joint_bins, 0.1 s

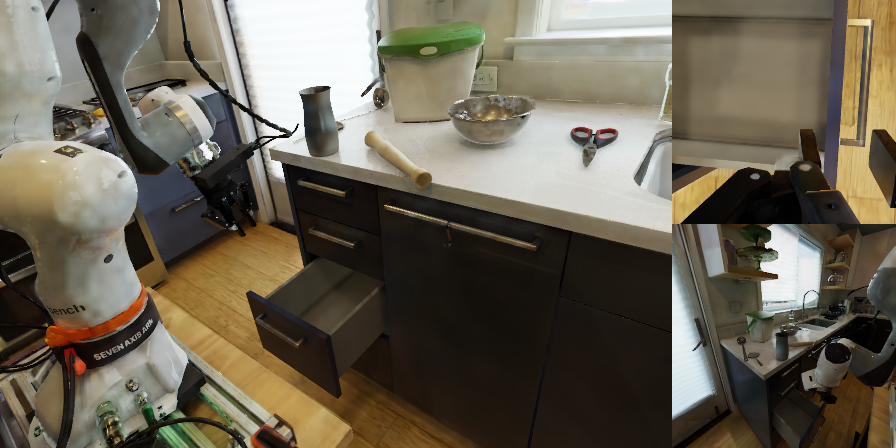R joints 16 10 16 -149 -52 150 -12, 364 190 -94, 19 -29 -94, -98 -5 -19, 33. Camera -84 -563 374, 61 61 -51, 65 -75 -13

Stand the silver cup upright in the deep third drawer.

129 121 126 128 137 125 119 94
